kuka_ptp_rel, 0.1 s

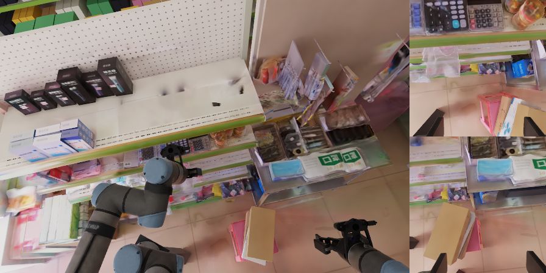R joints -79 -63 -128 -59 99 -20, 387 -318 -36, 31 22 -92, 54 -84 -2, 88. L joints -77 -61 -126 -69 87 -19, 372 237 -34, 26 1 -97, 50 -86 13, 88. Camera 190 -21 868, 37 26 -89, 43 -90 -9

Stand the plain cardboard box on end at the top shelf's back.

R: PTP_REL {A1 0.05, A2 -0.39, A3 -0.41, A4 0.55, A5 0.15, A6 -0.93}
L: PTP_REL {A1 -0.85, A2 -0.57, A3 -0.23, A4 0.40, A5 0.36, A6 -1.77}
